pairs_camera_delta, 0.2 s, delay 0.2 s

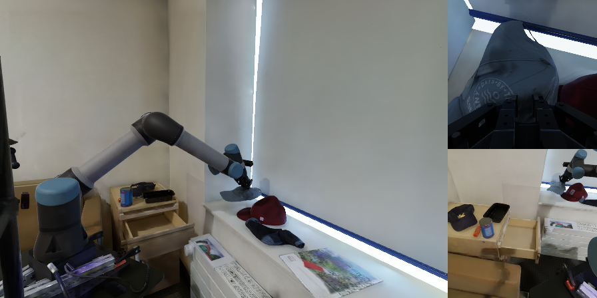R 134 236 1317, 32 83 46, 72 10 -68, 16. Camera 554, 2 -99 -12

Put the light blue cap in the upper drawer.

position x=+2 y=-8 z=+1 rotation rx=+0.3 ry=+0.1 rz=-0.6 grip=-16
